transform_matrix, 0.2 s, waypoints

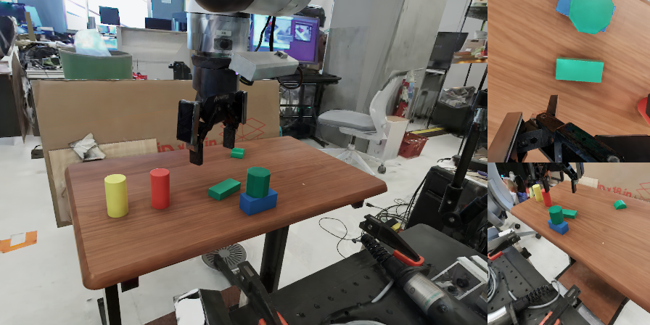R 533 108 77, 1 -2 -100, -48 88 -2, 83. Camera 112 310 273, 78 -49 -40, -50 -86 9
matrix: -0.878 -0.478 0.011 0.533 -0.478 0.878 -0.020 0.108 0.000 -0.023 -1.000 0.077; gripper: 0.083

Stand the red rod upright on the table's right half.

matrix: -0.847 -0.532 -0.001 0.532 -0.532 0.847 -0.003 0.160 0.002 -0.002 -1.000 0.095
